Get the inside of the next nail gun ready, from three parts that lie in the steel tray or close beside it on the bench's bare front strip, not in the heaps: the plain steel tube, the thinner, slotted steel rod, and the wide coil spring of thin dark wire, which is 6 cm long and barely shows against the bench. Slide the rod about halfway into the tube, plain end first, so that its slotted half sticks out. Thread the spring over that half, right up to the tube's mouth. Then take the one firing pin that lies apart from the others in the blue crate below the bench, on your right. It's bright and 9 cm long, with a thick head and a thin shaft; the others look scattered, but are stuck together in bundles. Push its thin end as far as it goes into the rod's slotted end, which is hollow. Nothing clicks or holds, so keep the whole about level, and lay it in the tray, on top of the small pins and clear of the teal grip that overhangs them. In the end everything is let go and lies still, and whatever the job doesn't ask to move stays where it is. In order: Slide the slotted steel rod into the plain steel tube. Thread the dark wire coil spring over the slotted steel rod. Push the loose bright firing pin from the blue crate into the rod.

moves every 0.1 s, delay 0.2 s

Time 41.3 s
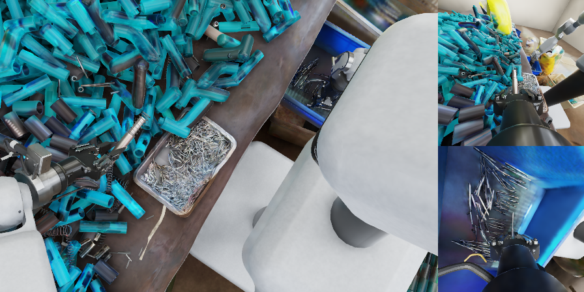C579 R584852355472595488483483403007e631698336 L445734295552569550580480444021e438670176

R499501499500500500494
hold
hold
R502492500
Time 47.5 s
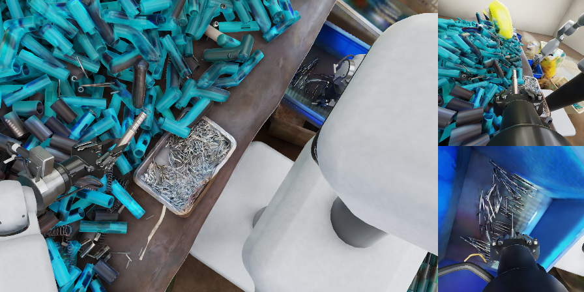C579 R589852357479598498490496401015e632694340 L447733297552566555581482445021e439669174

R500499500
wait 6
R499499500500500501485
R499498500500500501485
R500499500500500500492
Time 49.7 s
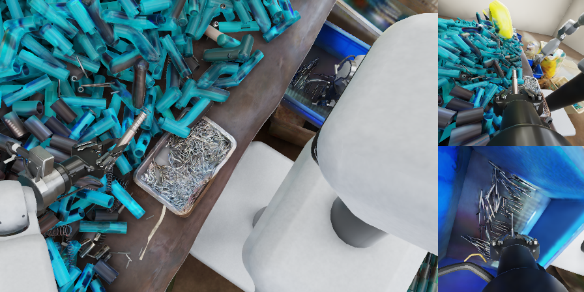C579 R589850357478598499490497401007e633691341 L447733297552566555581482445021e439669174

R494450503499505498494
R491442504499509497494
R486441503498509497494 L502500502501500500490
R488444502498510497494 L505500504502499500490
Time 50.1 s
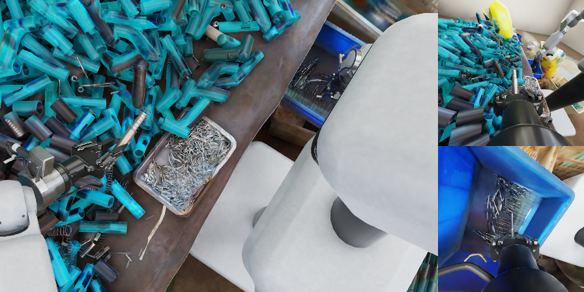C579 R588831360481598501481497402007e634673350 L447733297552566555581482445021e439669174

R488451500498510497494 L511499508505498500490
R489457496498508497494 L515499510507498500490
R490461494498508497494 L518499511508498500490
R492463492498508497494 L518499512508497500490
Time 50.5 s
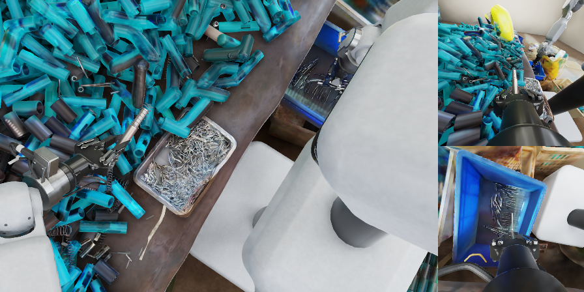C579 R584810362486599502465497406007e621649365 L449733301549563560583486446021e440671172

R494458488498512496494 L519500512506497501490
R489452488499516496494 L520501512505497502490
R480447484499518497494 L520501512505498503490
R479445479499520498494 L520502512504498503490
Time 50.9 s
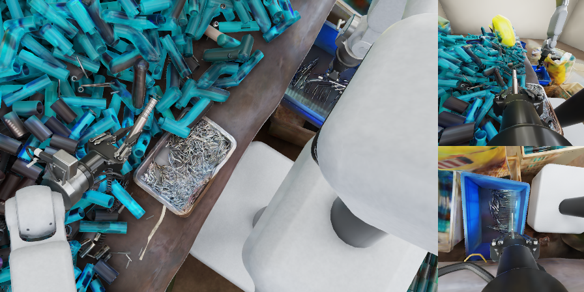C579 R581795360491600502451497413007e597632376 L454733305545558568586493449021e442673170

R477444477500521498494 L519503512503498504490
R477445478500521497494e480447479 L519504512502498504490
R474450483500520498494e485452476 L520504513502498504490
R473454489502519497494 L520505513502498504490
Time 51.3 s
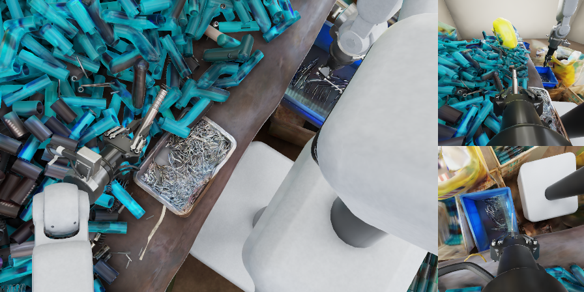C579 R573773353496600504427500432007e587611371 L461734311539557572588500453021e443675169

R470461496503517497494 L521505512502498504490
R467465501504516497494 L521505512503498504490
R466470510505515496494 L521504512503498504490
R463473515506514495494 L520505512502498504490
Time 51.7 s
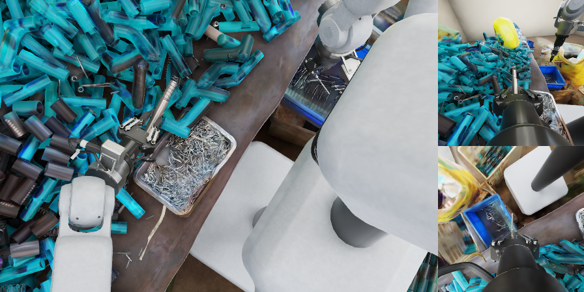C579 R563756349504600508410507456007e584596363 L466735317532557576590507457021e443678171

R460478523508514494494 L521504512502498504490
R458481528509513494494 L521504512502498504490
R453482533510514493494 L521504512502498504490
R450482537511516492494 L520504513503498505490
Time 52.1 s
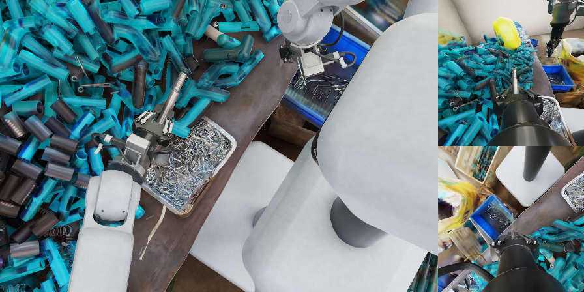C579 R549745355516598515404519478007e580594362 L473737322525557579591514462021e443683174

R446482540511517492494 L520504513503498505490
R446481540511517491494e440509499 L521504512503498504490
R446481540512517492494e440511494 L521503513503498504490
R446482539512518492494 L521504513502497504490
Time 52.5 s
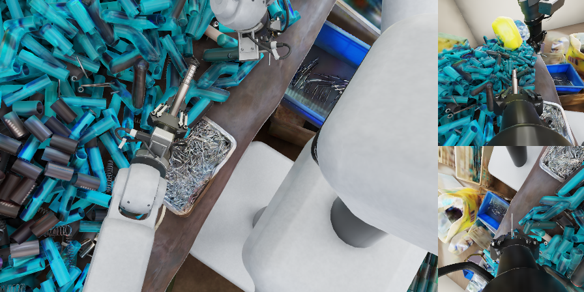C579 R531737367533592523406533505007e559597362 L479739327517556581592521466021e444688179

R449486531511516492494 L521503513502497504490
R450490522510514494494 L520502512503498504490e499508520
R467498505506509497494e457510481 L515501509502499503490e496500516
R481504495502503500494e474503484 L511500506
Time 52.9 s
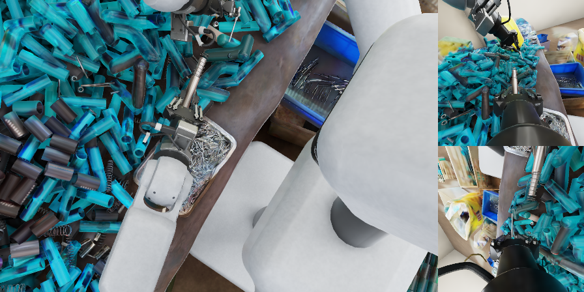C579 R511731378550582527415542531007e535601357 L485741333510554583592528471021e445694186

R495503497 L505498504
L502499502
hold
hold
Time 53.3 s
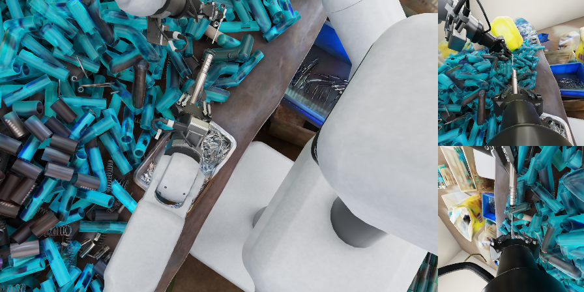C579 R504731377553581527417542537007e525604352 L489741335509554584591529472021e445695190

L500498502
L500498502
hold
hold
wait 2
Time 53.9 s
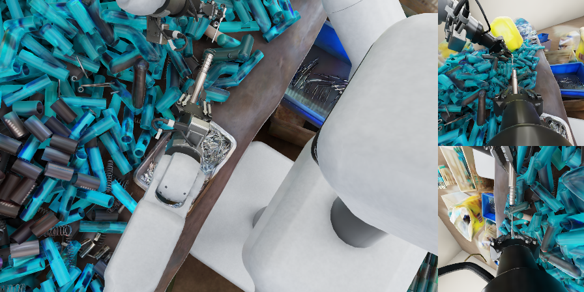C579 R504731378553581527417542537007e525604352 L489741335508554584591529472021e445695190

R502504497501501500494
R503508494
R502507491
R499505489501501499494e490500492
R496503488e489499490
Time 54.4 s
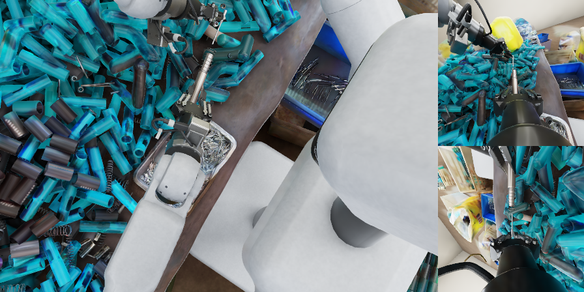C579 R505733377553580527417541538007e524604352 L489741335508554584591530472021e445695190

R496502490
R497502491
R496502489
R497502490
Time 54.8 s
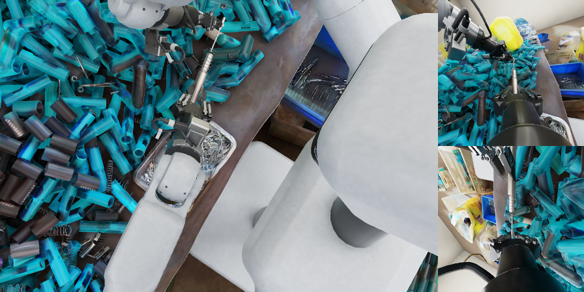C579 R503734372553580528418541540007e520605349 L489741335508554584591530472021e445695190

R498501492
R500501496
R500500498
hold
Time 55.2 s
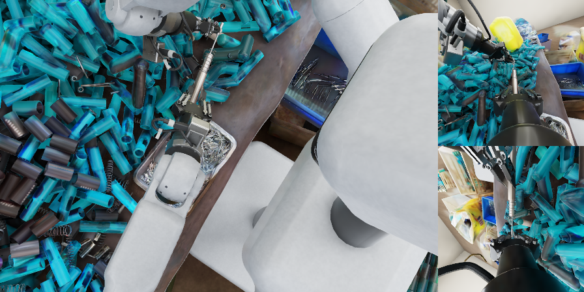C579 R502735369553580528418541539007e519605348 L489741335508554584591530472021e445695190

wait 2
R497501492
R494502485
R493504483497499501494
R494505485495499502494
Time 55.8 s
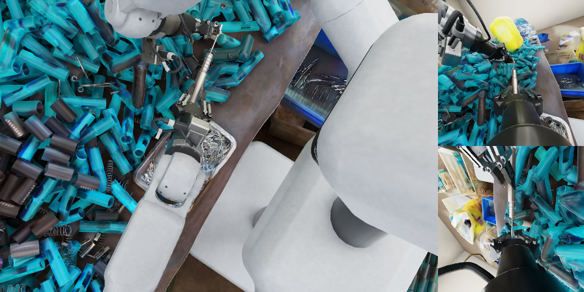C579 R502735368553580528418541540007e519605348 L489741335508554584591530472021e445695190

R495505488495500502494
R496505490495500502494
R497504493496500501494
R498503495e499499499
